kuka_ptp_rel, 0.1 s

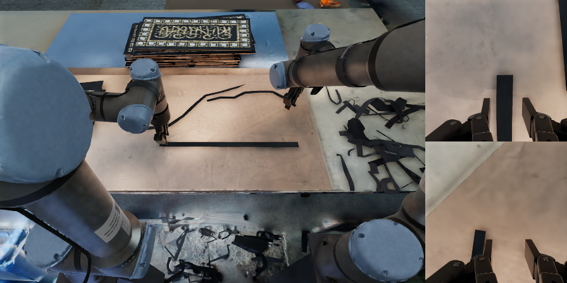R joints -71 -115 -107 -48 90 148, 583 -287 34, 0 0 -100, -77 64 0, 36. L joints -93 -94 -133 -43 90 -95, 392 196 44, 0 0 -100, 100 2 0, 36. Camera -113 -2 762, 57 3 -82, 3 -100 -1

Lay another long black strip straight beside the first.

R: PTP_REL {A1 -0.41, A2 -0.79, A3 0.95, A4 -0.04, A5 -0.02, A6 1.25}
R: GRIP(35.6)
L: GRIP(35.9)
